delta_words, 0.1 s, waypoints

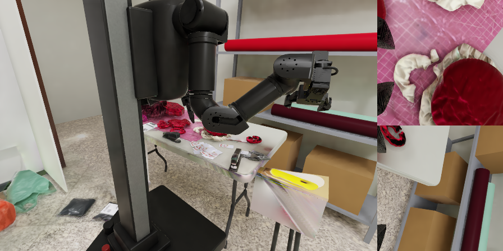R 471 221 752, 35 59 73, 90 0 -43, 92. L 31 406 1129, 30 95 0, -1 1 -100, 45. Camera 468, 0 36 93, 100 0 0

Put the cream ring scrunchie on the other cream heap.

L right 18 down 1 away 14 ccw 4 open 2
